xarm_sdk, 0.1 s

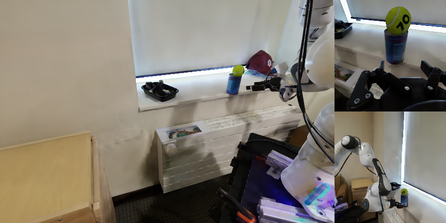R 265 -587 117, 89 -28 -35, -30 -95 0, 90. Camera 160 458 484, 47 -73 -50, -84 -54 0
arm.set_servo_cartesian([265.2, -587.0, 116.8, -179.4, -69.7, -18.1])
arm.set_gripper_position(847)

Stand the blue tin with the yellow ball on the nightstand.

arm.set_servo_cartesian([283.4, -587.9, 117.7, -179.5, -69.6, -18.1])
